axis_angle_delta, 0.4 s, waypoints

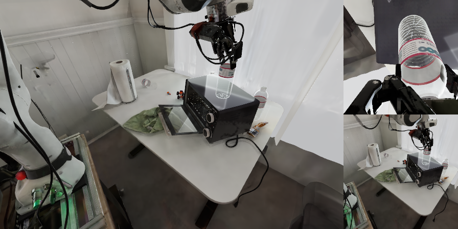R 698 -164 357, 28 -9 -96, 23 97 -3, 59. Camera 200 -502 567, 42 66 -62, 81 -58 -7

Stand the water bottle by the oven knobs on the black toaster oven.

position: 1.2 0.5 -1.2; rotation: 0.57 -0.67 0.47 2.2; gripper: 1.9
